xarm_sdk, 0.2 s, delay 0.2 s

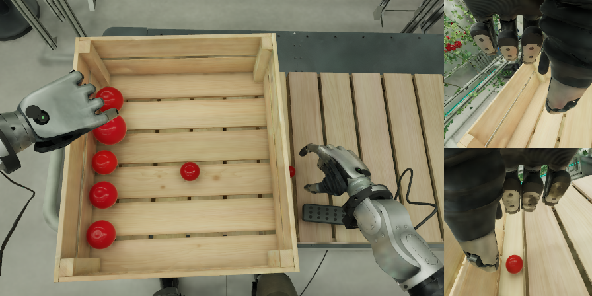R 255 -222 374, 3 43 -90, -99 11 2, 53, tips -10 -71 137, -12 -143 139, 3 -89 86, 15 -87 85, 32 -94 83. L 344 119 519, 24 -3 -97, 40 -91 13, 41, tips -2 75 135, -2 131 137, 9 87 86, 22 90 85, 38 96 78. Camera 138 -24 986, 29 -7 -95, -15 -99 3
right.set_servo_cartesian([254.7, -221.7, 374.4, 178.9, 25.6, -96.9])
right.set_gripper_position(487)
right.move_thumb(-10.1, -71.4, 136.6)
right.move_index(-12.4, -143.0, 138.6)
right.move_middle(2.9, -88.6, 86.2)
right.move_ring(15.4, -87.5, 85.2)
right.move_little(32.4, -93.9, 83.1)
left.set_servo_cartesian([344.3, 118.9, 519.4, 172.5, -11.9, 25.2])
left.set_gripper_position(377)
left.move_thumb(-2.0, 74.7, 134.9)
left.move_index(-2.1, 130.9, 137.1)
left.move_middle(8.6, 87.4, 86.1)
left.move_ring(22.2, 90.2, 84.7)
left.move_little(37.5, 95.9, 78.0)

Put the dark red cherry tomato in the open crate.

right.set_servo_cartesian([250.5, -215.0, 352.7, 179.3, 25.5, -95.9])
right.set_gripper_position(469)
right.move_thumb(-9.8, -72.0, 136.5)
right.move_index(-12.5, -143.5, 138.5)
right.move_middle(2.9, -88.6, 86.1)
left.set_servo_cartesian([344.2, 118.6, 519.5, 172.5, -11.9, 25.2])
left.set_gripper_position(407)
left.move_thumb(-1.7, 75.5, 134.7)
left.move_index(-2.0, 130.4, 137.1)
